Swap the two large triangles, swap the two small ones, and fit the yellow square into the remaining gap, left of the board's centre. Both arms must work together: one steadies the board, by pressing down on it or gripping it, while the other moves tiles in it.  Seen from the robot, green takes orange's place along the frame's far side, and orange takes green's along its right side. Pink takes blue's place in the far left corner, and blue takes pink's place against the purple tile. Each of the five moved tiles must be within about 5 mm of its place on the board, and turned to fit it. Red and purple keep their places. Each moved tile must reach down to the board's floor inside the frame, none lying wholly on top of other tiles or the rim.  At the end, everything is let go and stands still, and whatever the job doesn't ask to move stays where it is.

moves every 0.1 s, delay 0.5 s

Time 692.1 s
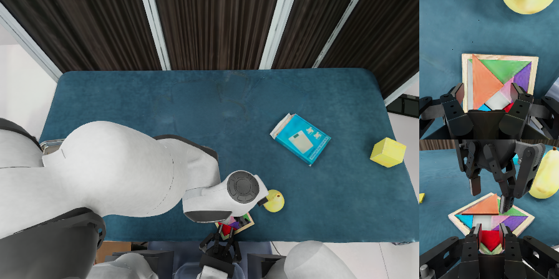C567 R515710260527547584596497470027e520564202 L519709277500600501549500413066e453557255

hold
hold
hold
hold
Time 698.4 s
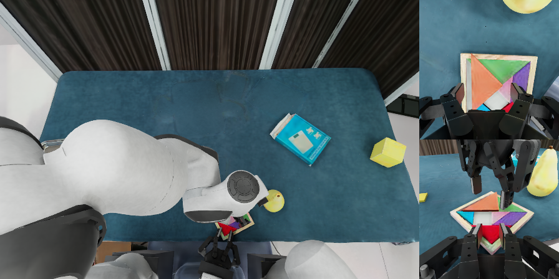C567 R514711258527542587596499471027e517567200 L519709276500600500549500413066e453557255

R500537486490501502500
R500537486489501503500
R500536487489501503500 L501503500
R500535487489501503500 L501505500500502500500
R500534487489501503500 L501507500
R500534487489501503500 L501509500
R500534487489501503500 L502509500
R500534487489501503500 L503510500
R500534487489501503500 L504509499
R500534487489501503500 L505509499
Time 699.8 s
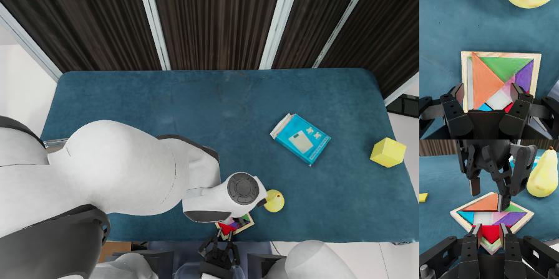C567 R514711258527542587596499471027e517567199 L518710276498600501548502412066e454557255

R500534487489501503500 L508505500
R500534487489501503500 L507504500
R500534487489501503500 L505502501
R500534487489501503500 L503501501
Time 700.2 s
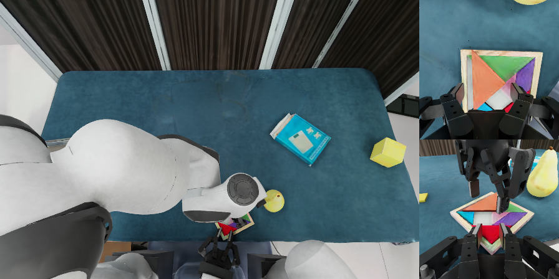C567 R514711258527542587596499471027e517567199 L518711276498600501548502412066e454558257

R500534487489501503500
R500534487489501503500
R500534487489501503500 L499498500
R500534487489501503500 L499498500
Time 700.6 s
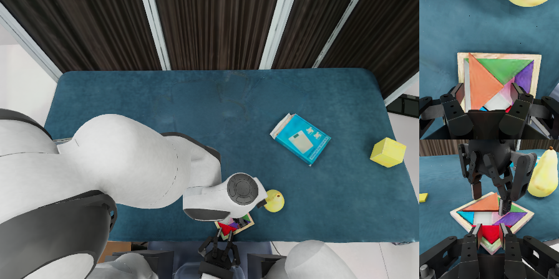C567 R514711258527542587596499471027e517567199 L519712276500600500547500412066e454559259

R500534487489501503500 L499498501
R500534487489501503500 L498498501
R500534487489501503500 L498498501
R500534487489501503500 L498498501
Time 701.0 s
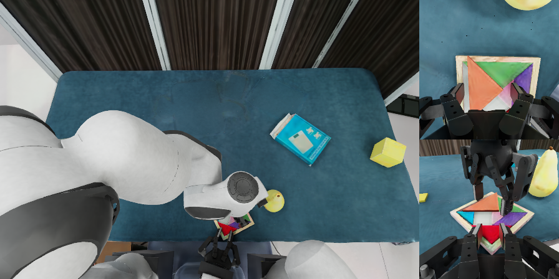C567 R514711258527542587596499471027e517567199 L520713276500600499547499412066e455560260

R500534487489501503500 L498498501
R500534487489501503500 L498498501
R500534487489501503500 L498498501
R500534487489501503500 L498498501
R500534487489501503500 L498498501
R500534487489501503500 L498498501
R500534487489501503500 L498499500
R500534487489501503500 L498499499
R500534487489501503500 L498500498
R500534487489501503500 L498500498
R500534487489501503500 L499501498
R500534487489501503500 L499500498
R500534487489501503500
R500534487489501503500
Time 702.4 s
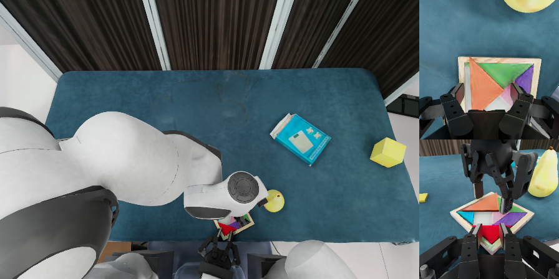C567 R514711258527542587596499471027e517567199 L520712277500600500547500412066e455559260

R500534487489501503500
R500534487489501503500
R500534487489501503500
R500534487489501503500 L500500500500499500460
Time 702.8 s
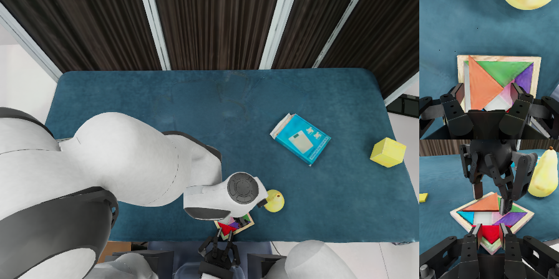C567 R514711258527542587596499471027e517567199 L520712276500600500547500412066e455559259

R500534487489501503500 L500501500500499500460
R500534487489501503500 L500501500500500500460
R500534487489501503500 L500501500500500500460
R500534487489501503500 L500501499499500500460
R500534487489501503500 L500501499499500500460
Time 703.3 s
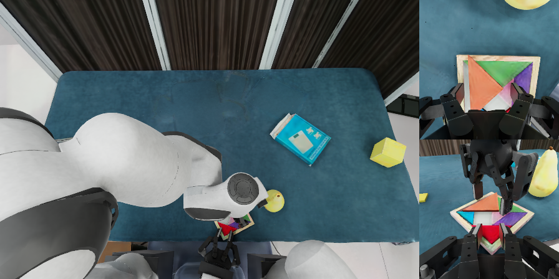C567 R514711258527542587596499471027e517567199 L520712276500600500547500412066e455559259

R500534487489501503500 L501501500499500500460
R500534487489501503500
R500534487489501503500
R500534487489501503500
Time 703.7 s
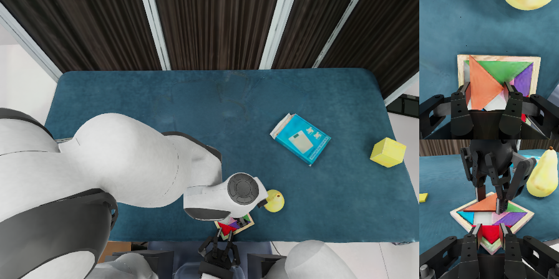C567 R514711258527542587596499471027e517567199 L520712276500600500547500412046e455559259

R500534487489501503500
R500534487489501503500
R500534487489501503500
R500534487489501503500
R500534487489501503500 L501494500
R500534487489501503500 L501487500
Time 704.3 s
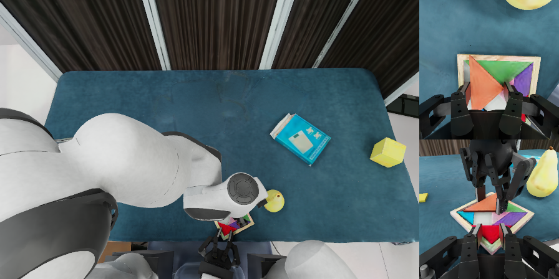C567 R514711258527542587596499471027e517567199 L520712276500600500548500412046e455559259

R500534487489501503500 L500485500
R500534487489501503500 L496485502
R500534487489501503500 L493490510503501502490
R500534487489501503500 L491493517504501502490
R500534487489501503500 L492496530503501502490
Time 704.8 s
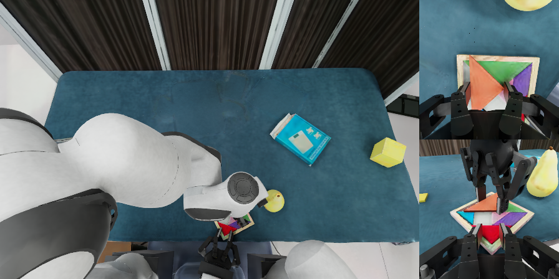C567 R514711258527542587596499471027e517567199 L521711275501600498548498412046e454559258

R500534487489501503500 L494497542503502502490
R500534487489501503500 L496497548502502502490
R500534487489501503500 L499500550
R500534487489501503500 L502503544
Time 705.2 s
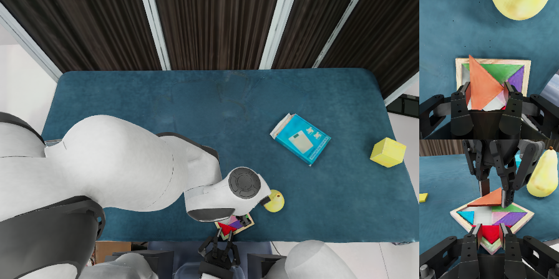C567 R514711258527542587596499471027e517567199 L521708277502600497548497412046e452558257

R500534487489501503500 L504506536
R500534487489501503500 L505508530
R500534487489501503500 L505509524
R500534487489501503500 L505508517
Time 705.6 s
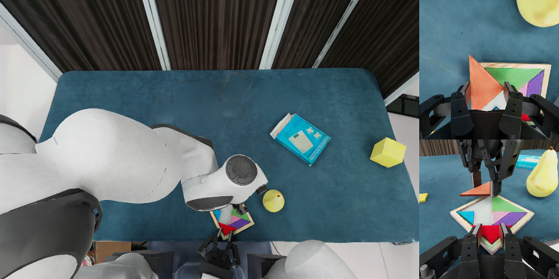C567 R514711258527542587596499471027e517567199 L519707288500600500548500412046e451558258

R500534487489501503500 L504509515
R500534487489501503500 L503510513
R500534487489501503500 L503510514
R500534487489501503500 L503511514
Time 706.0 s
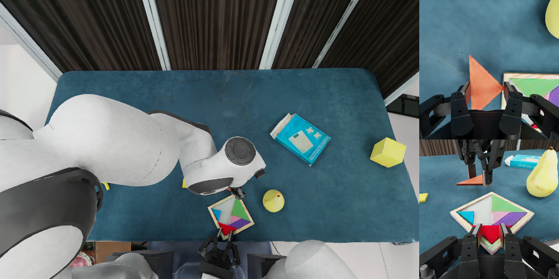C567 R514711258527542587596499471027e517567199 L519707297500600500548500412046e449560262

R500534487489501503500 L503511514
R500534487489501503500 L504511511500503501490e506510514
R500534487489501503500 L504512508501503501490e507509513
R500534487489501503500 L505510505501503501490
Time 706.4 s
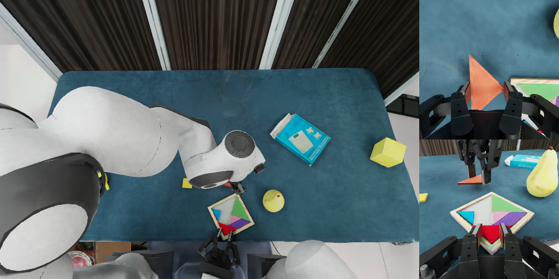C567 R514711258527542587596499471027e517567199 L519708300501600499548499412046e449561265

R500534487489501503500 L506508504
R500534487489501503500 L506506504
R500534487489501503500 L505505506
R500534487489501503500 L504505506
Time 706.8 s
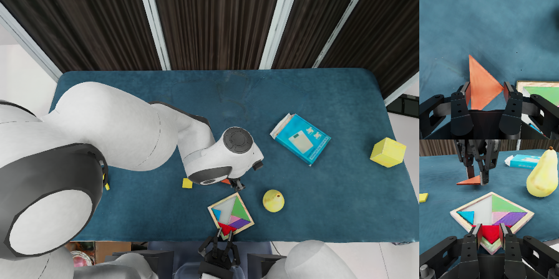C567 R514711258527542587596499471027e517567199 L518710303501600499548499412046e449563267

R500534487489501503500 L504506506
R500534487489501503500 L505505504
R500534487489501503500 L504504502
R500534487489501503500 L504503500
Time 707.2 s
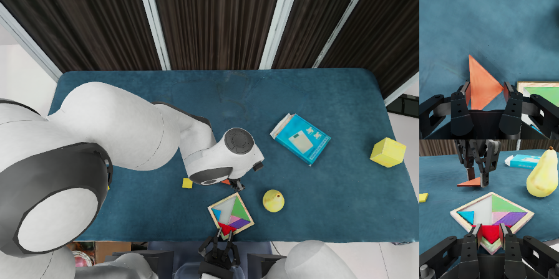C567 R514711258527542587596499471027e517567199 L519710302500600499547499412046e450563268

R500534487489501503500
R500534487489501503500
R500534487489501503500 L499498500
R500534487489501503500 L498498501
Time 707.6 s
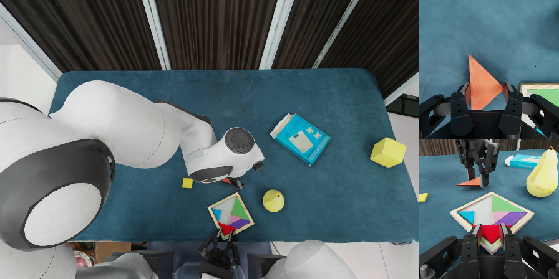C567 R514711258527542587596499471027e517567199 L519711304500600500545500411046e450564269

R500534487489501503500 L498498501
R500534487489501503500 L498498501
R500534487489501503500 L498498501
R500534487489501503500 L498498500
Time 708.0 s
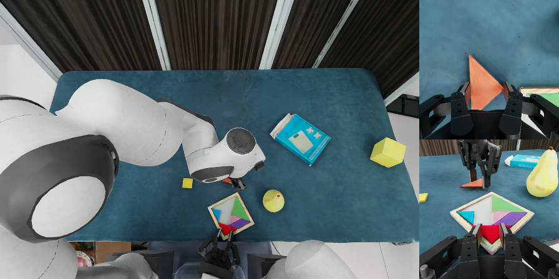C567 R514711258527542587596499471027e517567199 L520712303500600499546499411046e450565271

R500534487489501503500 L498498500
R500534487489501503500 L498498500
R500534487489501503500 L498498500
R500534487489501503500 L498498500
R500534487489501503500 L498498500
R500534487489501503500 L498498500
R500534487489501503500 L498498500
R500534487489501503500 L498498500
R500534487489501503500 L498499500
R500534487489501503500 L498499499
R500534487489501503500 L498502498
R500534487489501503500 L498504498
R500534487489501503500 L498506498
R500534487489501503500 L498507498
R500534487489501503500 L499508498
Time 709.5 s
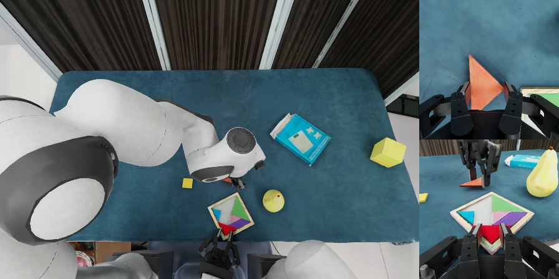C567 R514711258527542587596499471027e517567199 L520712304500600500546500411046e450565270

R500534487489501503500 L501508498
R500534487489501503500 L502507497
R500534487489501503500 L504507497
R500534487489501503500 L504506497499500499514
R500534487489501503500 L504506497499500499514
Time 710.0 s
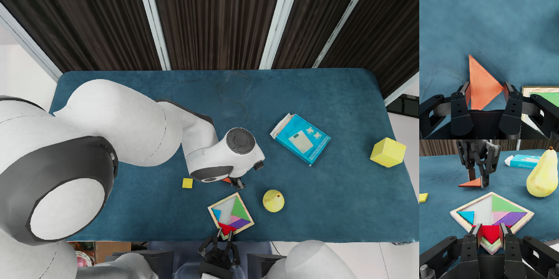C567 R514711258527542587596499471027e517567199 L519712304499600501546501411046e450565270

R500534487489501503500 L504506497499500499514
R500534487489501503500 L504505497499500499510
R500534487489501503500 L504499498
R500534487489501503500 L504494498
